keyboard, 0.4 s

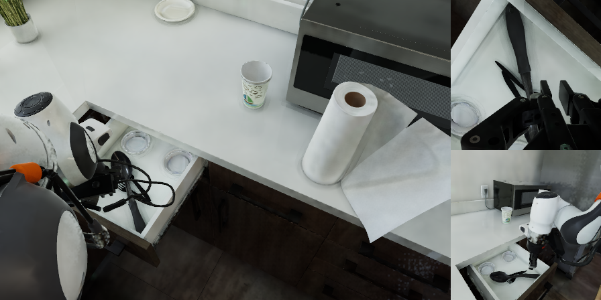R -309 796 431, 9 100 3, -98 9 -18, 18. Camera 794, 0 82 58, 100 0 0

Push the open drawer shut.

> a28 f4 s46 i3 e12 l4
